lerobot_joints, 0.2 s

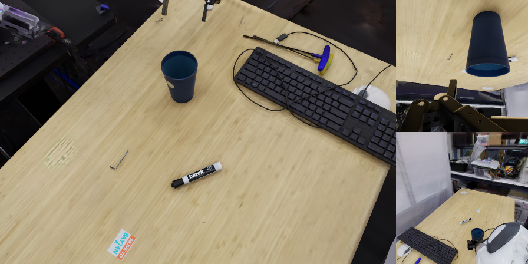R joints 75 36 -21 -111 -36 114 137, 421 324 168, 36 -68 -64, 87 50 -4, 87. Camera 819 -70 696, -31 33 -89, 75 66 -1
{"j1.pos": 74.6, "j2.pos": 36.1, "j3.pos": -21.0, "j4.pos": -110.7, "j5.pos": -36.0, "j6.pos": 114.0, "j7.pos": 137.0, "grip.pos": 100}

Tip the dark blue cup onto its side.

{"j1.pos": 77.3, "j2.pos": 41.9, "j3.pos": -21.8, "j4.pos": -106.2, "j5.pos": -38.2, "j6.pos": 110.5, "j7.pos": 140.4, "grip.pos": 100}
